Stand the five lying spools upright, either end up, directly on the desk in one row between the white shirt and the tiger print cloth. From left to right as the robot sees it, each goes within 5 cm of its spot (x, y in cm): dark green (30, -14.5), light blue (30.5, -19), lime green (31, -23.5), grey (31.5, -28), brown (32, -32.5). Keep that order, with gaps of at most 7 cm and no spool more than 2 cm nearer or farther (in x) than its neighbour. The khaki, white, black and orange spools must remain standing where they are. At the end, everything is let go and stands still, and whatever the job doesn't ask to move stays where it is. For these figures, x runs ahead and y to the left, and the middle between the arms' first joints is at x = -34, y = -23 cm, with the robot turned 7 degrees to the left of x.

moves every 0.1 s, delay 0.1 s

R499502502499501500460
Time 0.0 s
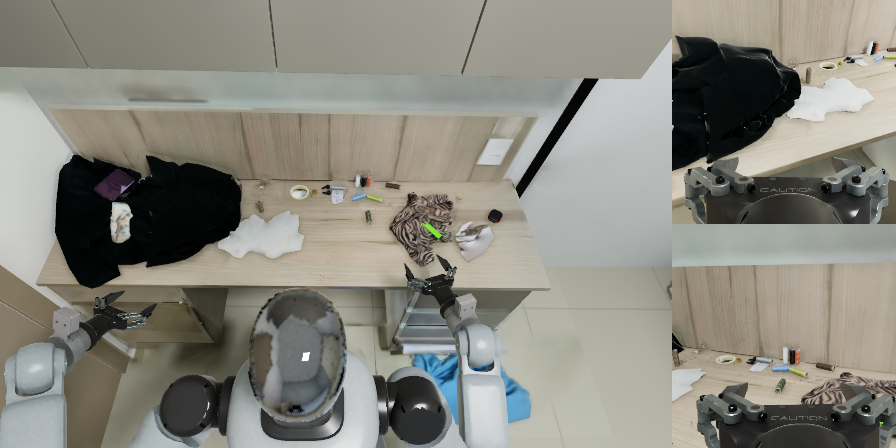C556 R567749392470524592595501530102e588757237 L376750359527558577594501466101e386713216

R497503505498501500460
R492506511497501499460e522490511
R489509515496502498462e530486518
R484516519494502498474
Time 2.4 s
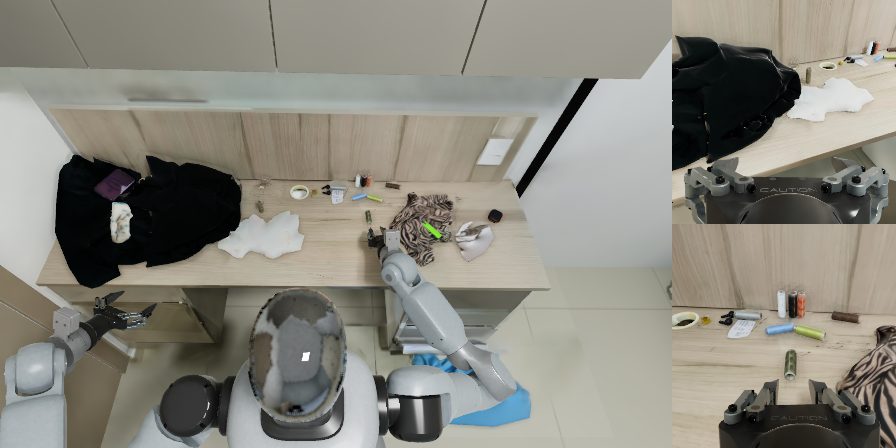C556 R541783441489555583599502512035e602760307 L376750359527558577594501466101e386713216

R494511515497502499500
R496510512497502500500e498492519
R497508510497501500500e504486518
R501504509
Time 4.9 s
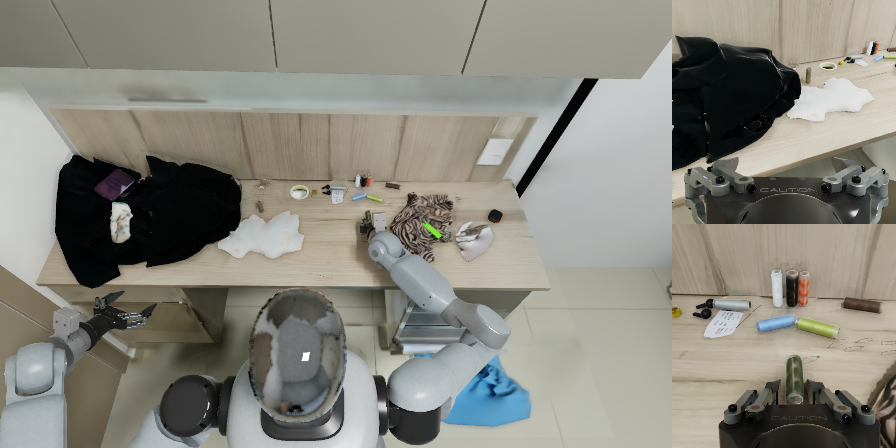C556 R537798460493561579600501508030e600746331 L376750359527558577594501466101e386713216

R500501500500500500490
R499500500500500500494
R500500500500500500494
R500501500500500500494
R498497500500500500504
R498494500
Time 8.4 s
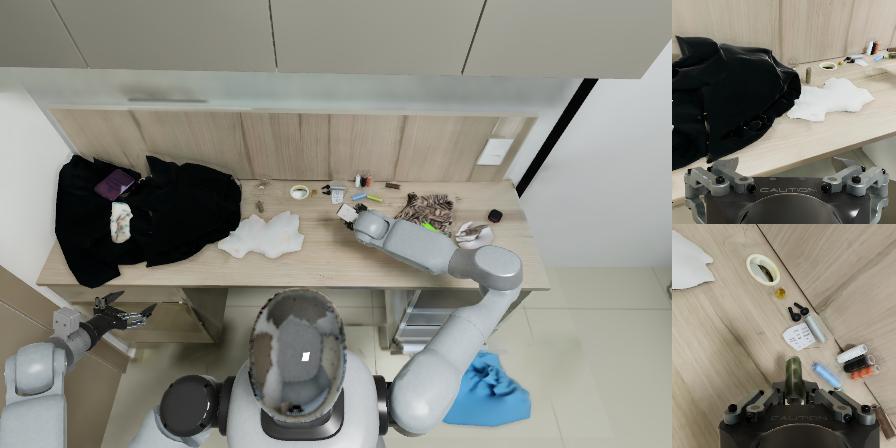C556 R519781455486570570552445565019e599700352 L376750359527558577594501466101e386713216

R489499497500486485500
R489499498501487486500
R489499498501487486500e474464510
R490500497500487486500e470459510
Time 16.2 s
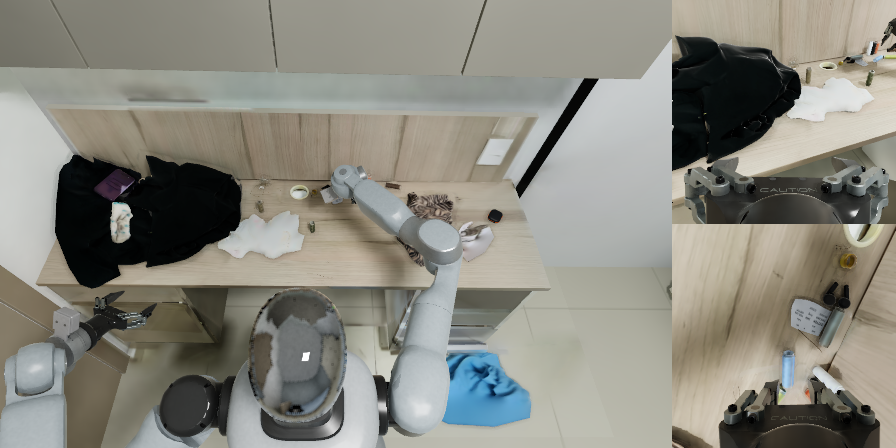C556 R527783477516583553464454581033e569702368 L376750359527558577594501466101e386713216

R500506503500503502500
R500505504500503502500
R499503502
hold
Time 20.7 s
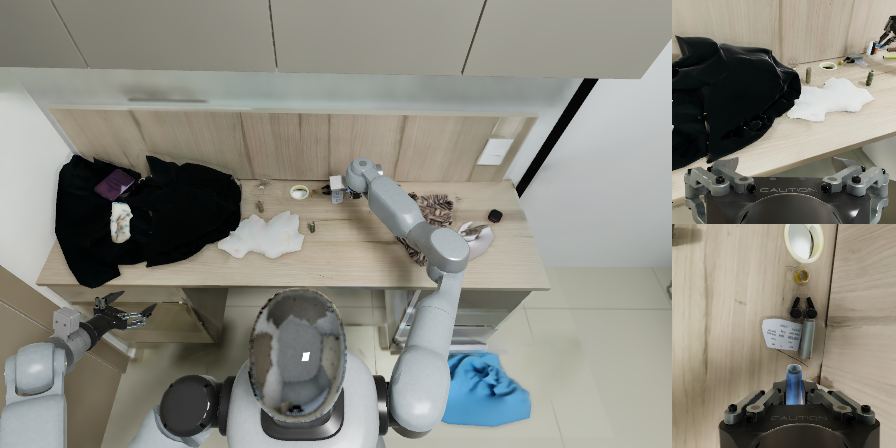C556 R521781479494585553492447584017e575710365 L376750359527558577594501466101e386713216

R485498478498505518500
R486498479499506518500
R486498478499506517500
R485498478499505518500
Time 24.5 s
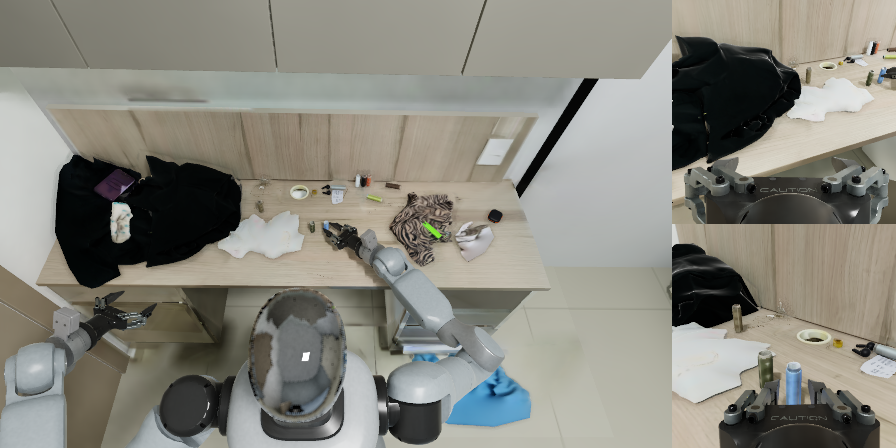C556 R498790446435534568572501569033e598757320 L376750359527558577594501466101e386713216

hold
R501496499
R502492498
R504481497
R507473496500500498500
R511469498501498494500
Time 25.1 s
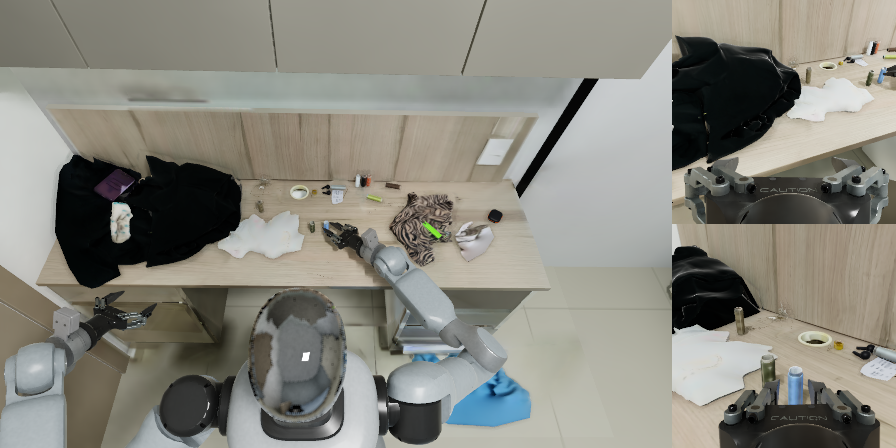C556 R499787444435535567572501569033e600756320 L376750359527558577594501466101e386713216

R514467501501496492500
R520475507500495490500
R523483513500495488500
R529494519500496488500
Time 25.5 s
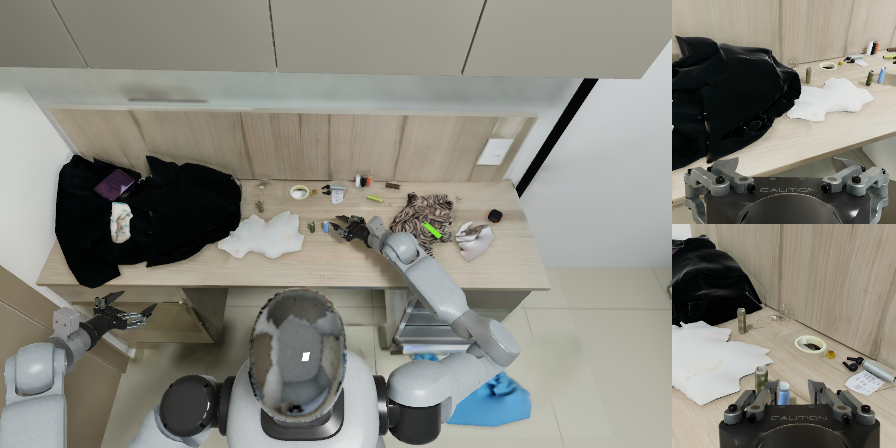C556 R505778444436545562567493574033e605748323 L376750359527558577594501466101e386713216

R531498522500496489500
R526501518500498492500
R525500518500499494500
R528503519499497493500e503479513
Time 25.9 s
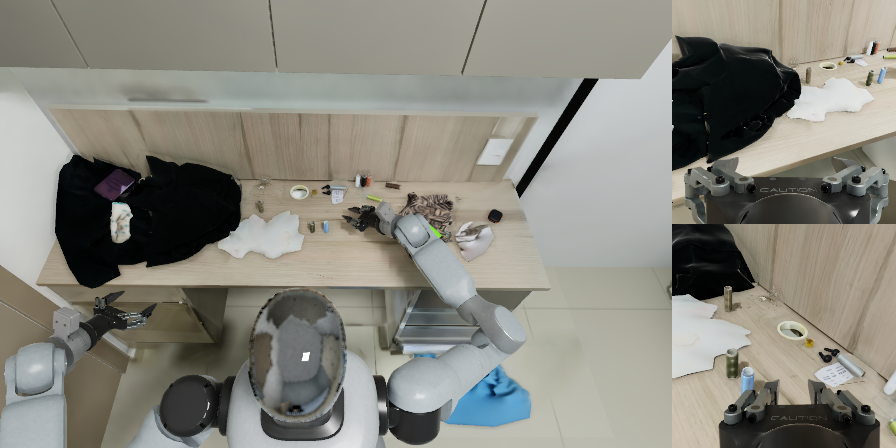C556 R516777451439554558561485578033e606740329 L376750359527558577594501466101e386713216

R533501523500498492500e502477515
R535500524500498491500
R533502522499497491500
R532500524500498492500
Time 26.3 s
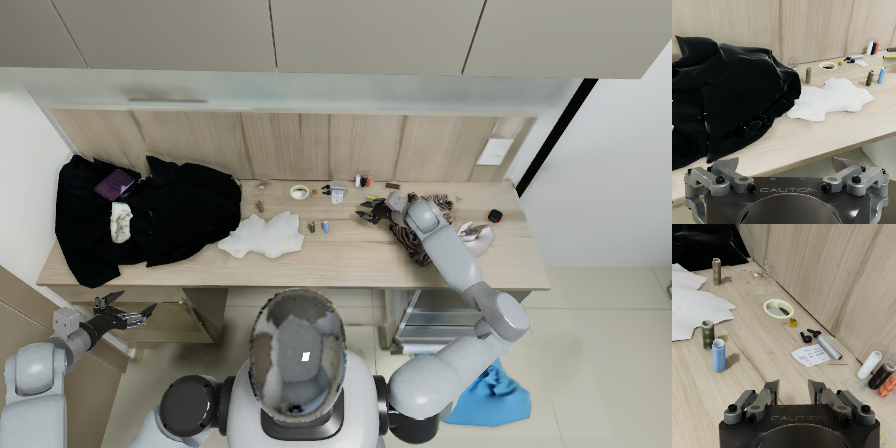C556 R528779458443562554554479581033e606732335 L376750359527558577594501466101e386713216

R532501524500498492500
R532502523499497491500
R529500521500498492500
R526501521500498492500
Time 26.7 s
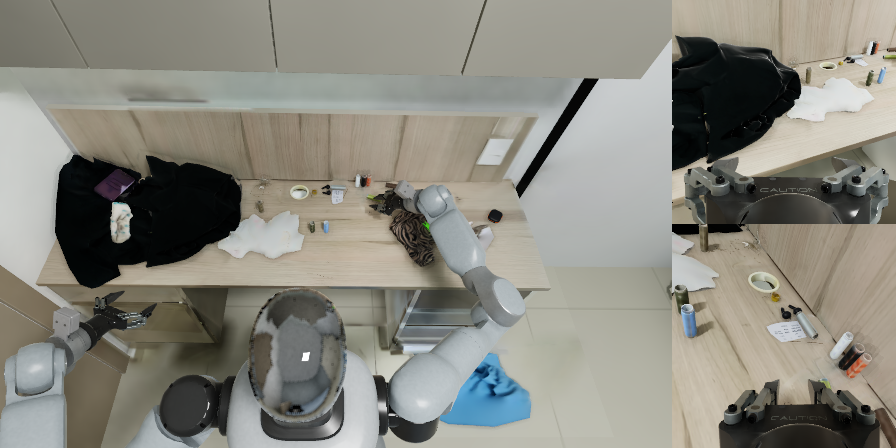C556 R540780466448569550547474584033e603726342 L376750359527558577594501466101e386713216

R522505518499497492500
R517503517499498493500
R514504514500498493500
R510505512500497493500
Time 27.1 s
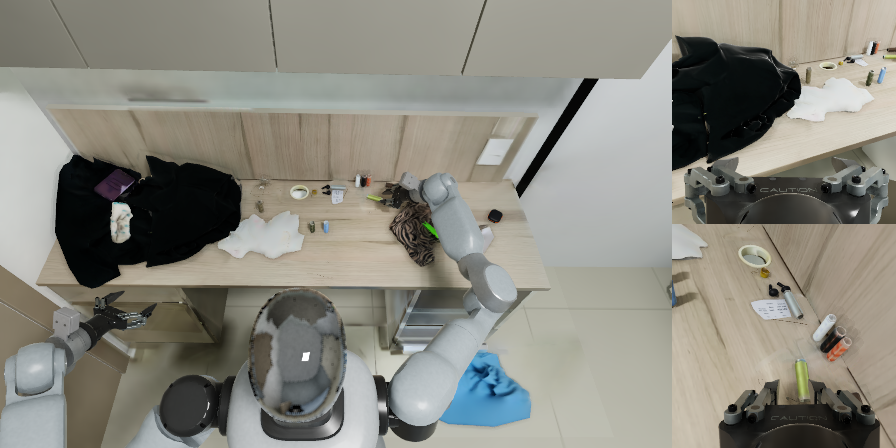C556 R548782472454575547540470587033e598722348 L376750359527558577594501466101e386713216

R507505509499498494500
R506503508500499495500
R504501506
R501502504500499498500
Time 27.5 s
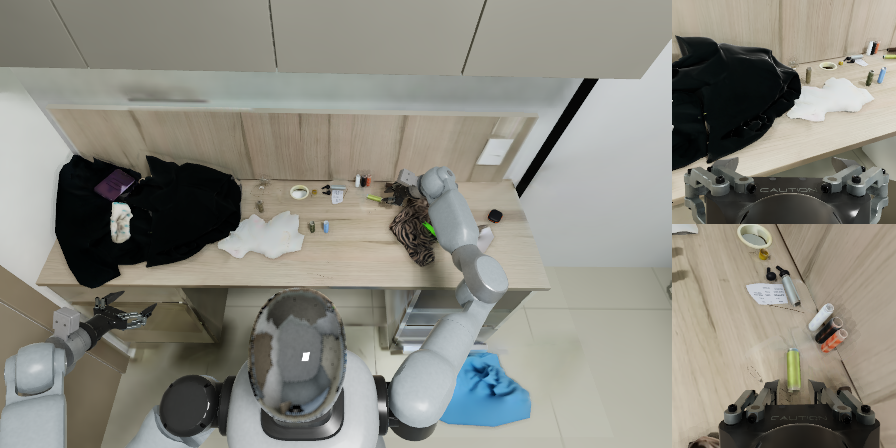C556 R551785475459579545534468588033e594720353 L376750359527558577594501466101e386713216

R500503504500499498500
R499504505500499497500
R500504505500499497500
R500501504
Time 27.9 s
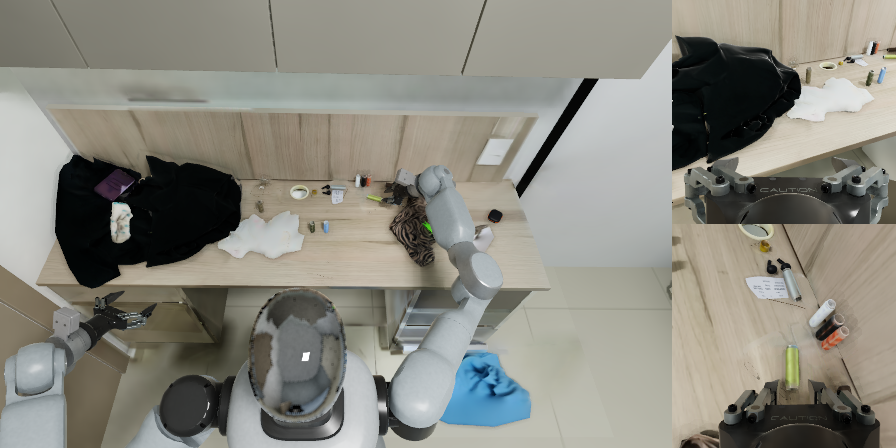C556 R551787477461581544532467589033e591719355 L376750359527558577594501466101e386713216

R501500502
R502499501
hold
hold
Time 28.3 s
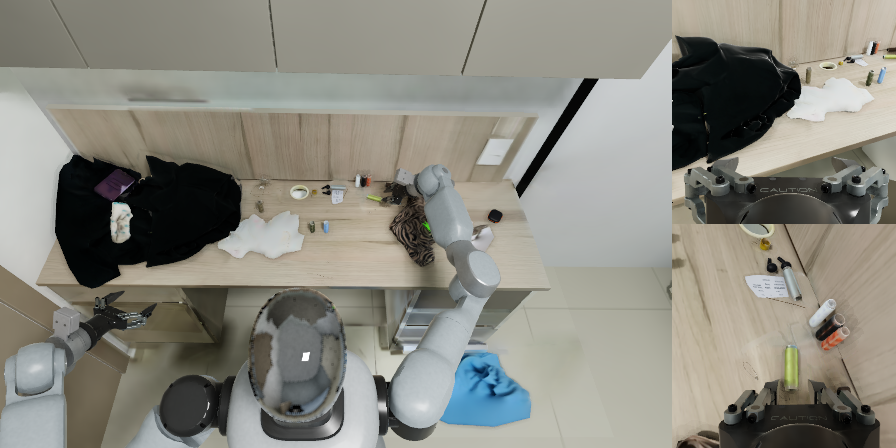C556 R551787477461581544531467589033e589719356 L376750359527558577594501466101e386713216

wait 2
R498504504
R495510507
R492516509
R493519509
R495518507
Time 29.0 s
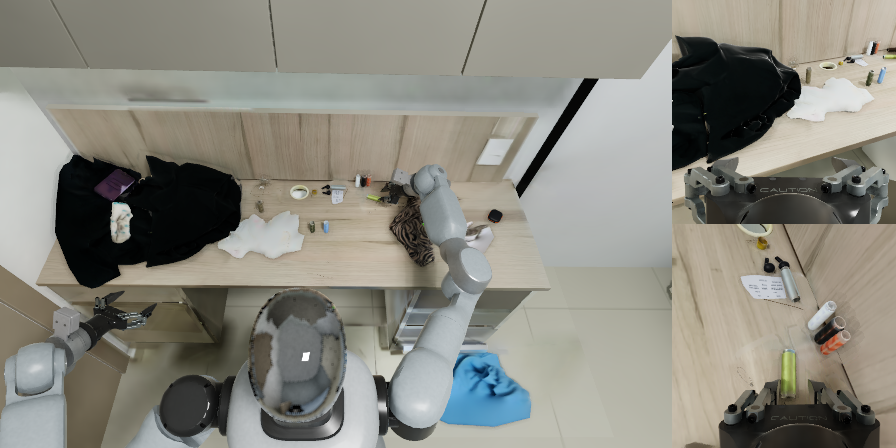C556 R548791480461581544531466589033e585720358 L376750359527558577594501466101e386713216

R496516507
R498511505
R499508503
R500506501500501499492
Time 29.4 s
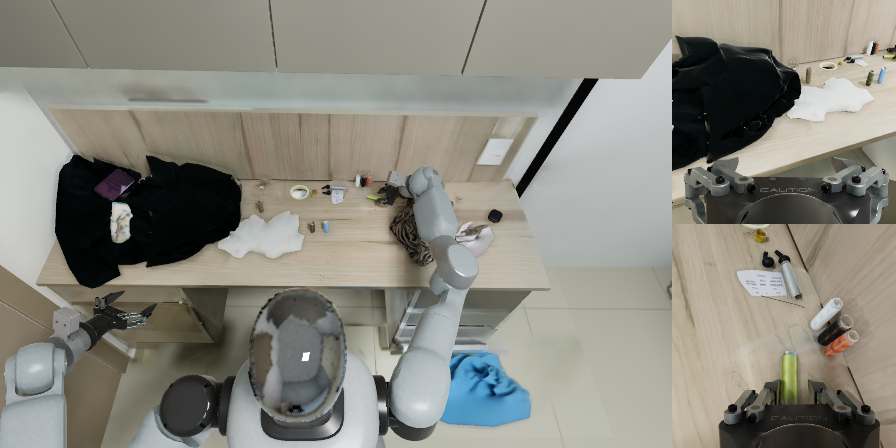C556 R546796483461581544531466589033e579721361 L376750359527558577594501466101e386713216

R498505499500501499492
R497504497499500500488
R499504498499500500492
R499503499500500500488
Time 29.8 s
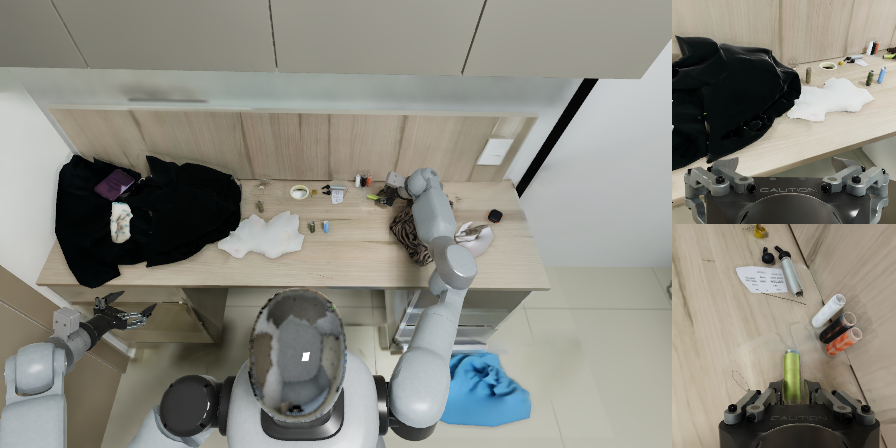C556 R546797483462582544532466589023e578722361 L376750359527558577594501466101e386713216

R498502499500500500491
R499502499500500500494
R500501499500500500494
R500501499500500500494
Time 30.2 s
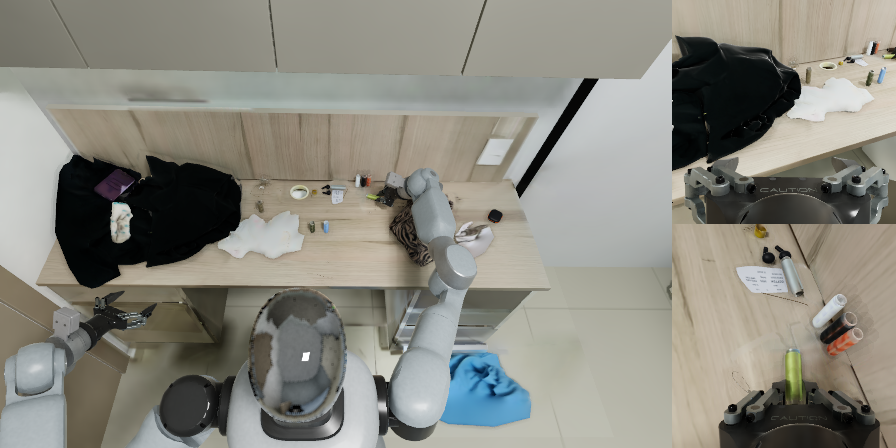C556 R546798483462581544531466589019e578722361 L376750359527558577594501466101e386713216

R499498499500500501504
R499495498
R498487497
R495481496
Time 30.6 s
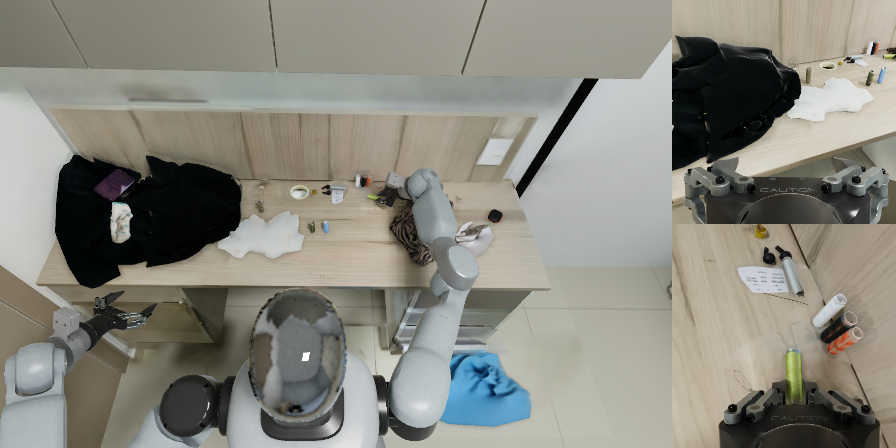C556 R546797482463582544532467589019e580722361 L376750359527558577594501466101e386713216

R493476497
R492475496
R494484498
R496493500
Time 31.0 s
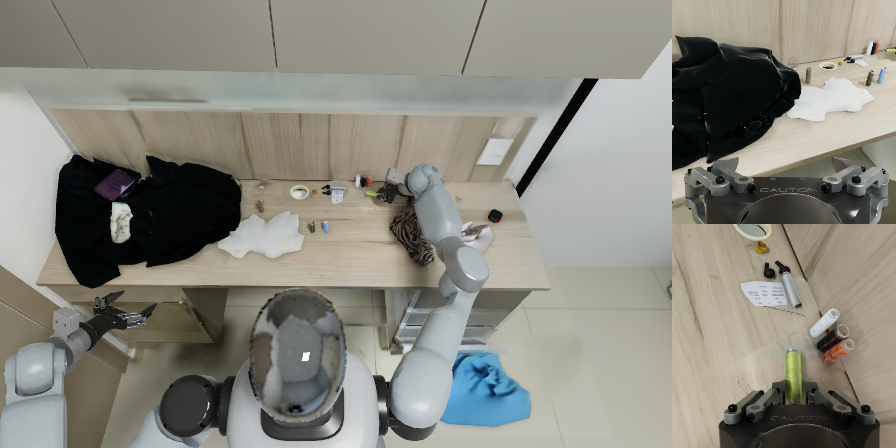C556 R545789480462581544532467589019e584720359 L376750359527558577594501466101e386713216

R498498500
R498498500
R498498500
R498498500
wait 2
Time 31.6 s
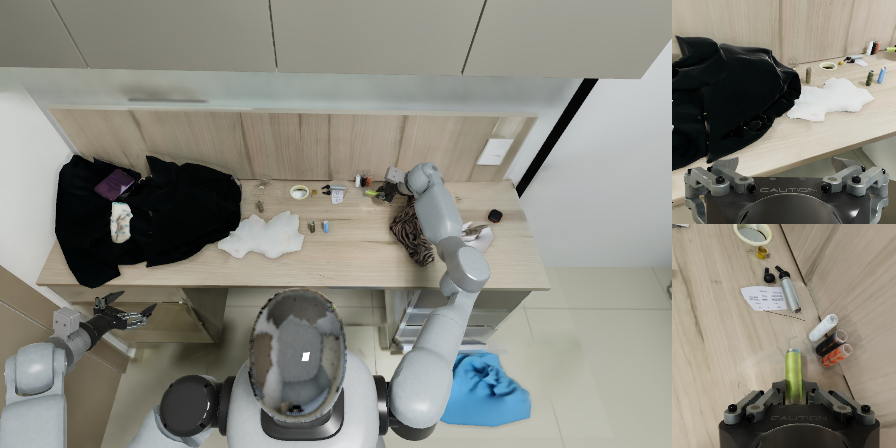C556 R544788480462581544532466589019e585719359 L376750359527558577594501466101e386713216

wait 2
R500498499501498497500
R499495498502497495500
R496490496504494491500
R495487495505491488500
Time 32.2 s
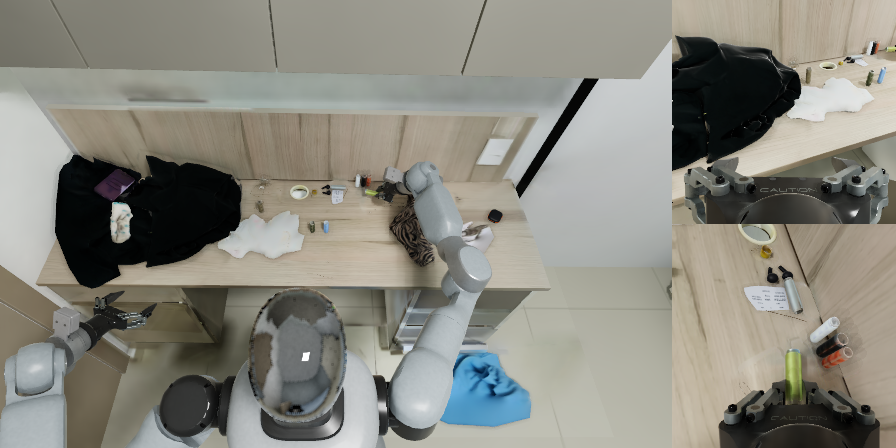C556 R544787480465582545527463589019e586718358 L376750359527558577594501466101e386713216

R491486492506489486500
R489487490507488485500
R486492487507488485500
R485495485507488485500
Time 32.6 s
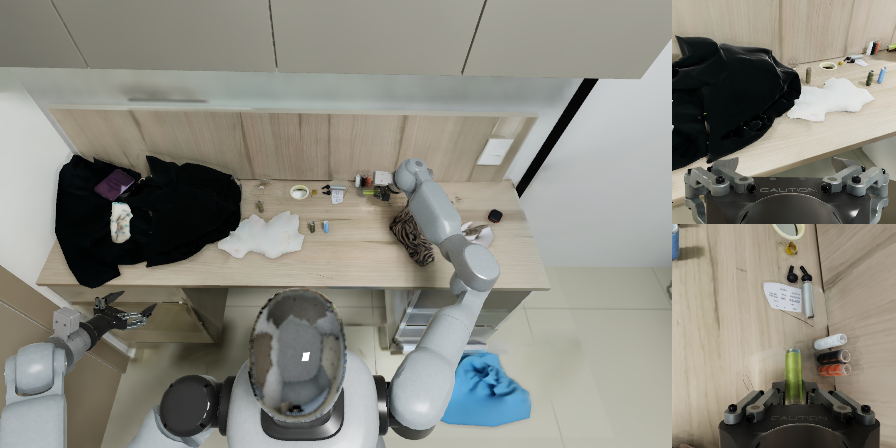C556 R541782477476585547505453588019e590714357 L376750359527558577594501466101e386713216

R484498483507488485500
R484498483507488485500
R483498483506488485500
R484498484506489486500
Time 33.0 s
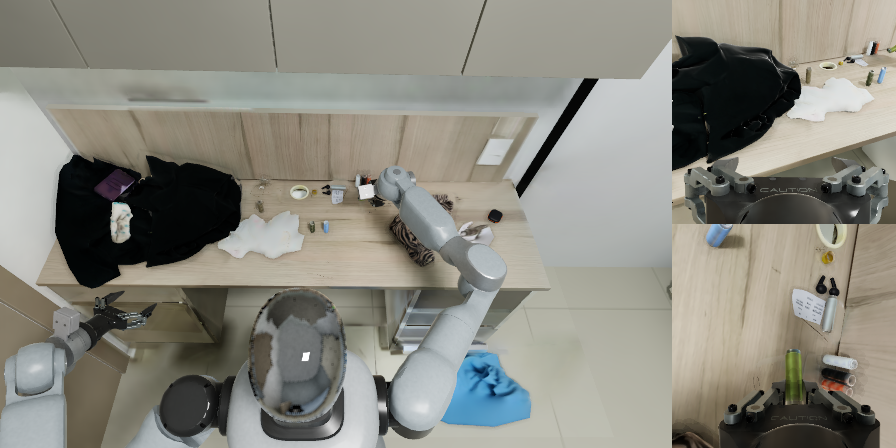C556 R536781471487585552479447582019e592710356 L376750359527558577594501466101e386713216

R485498483506489486500
R486499483507488485500
R484499483507488485500e499497501
R484499482506488485500e498497502
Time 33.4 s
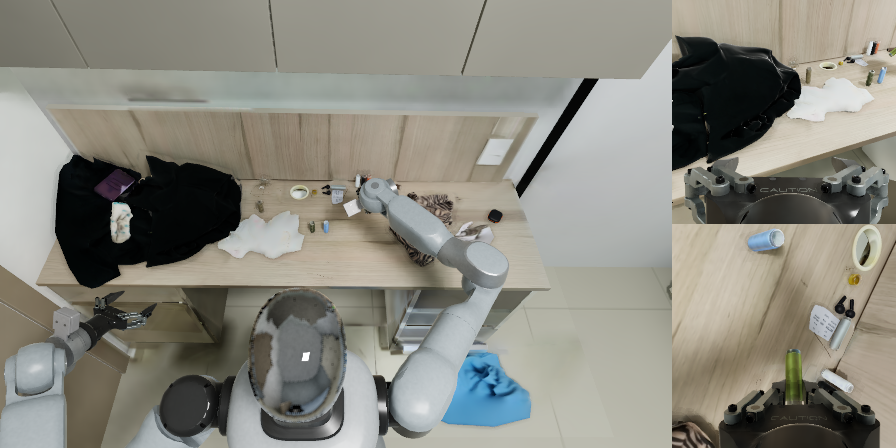C556 R531779465497581558455447572019e593707356 L376750359527558577594501466101e386713216

R483500482506488485500
R483499483506489485500
R484499483506489486500
R484499483506488485500
